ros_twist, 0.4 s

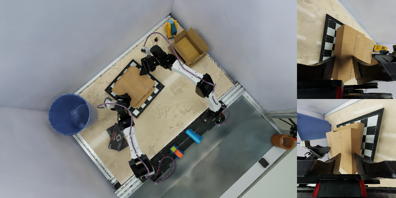R 533 -92 151, 43 68 -60, 8 -69 -72, 49. L 485 116 130, 73 -23 -65, 28 -76 58, 59. Camera 276 84 1353, 8 -7 -99, -66 -75 0

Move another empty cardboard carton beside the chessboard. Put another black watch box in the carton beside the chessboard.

right_twist: {linear: {x: 0.015, y: -0.023, z: 0.034}, angular: {x: 0.01, y: -0.05, z: -0.03}}
right_gripper: {position: 0.048}
left_twist: {linear: {x: 0.004, y: 0.022, z: 0.033}, angular: {x: -0.02, y: -0.02, z: 0.03}}
left_gripper: {position: 0.058}
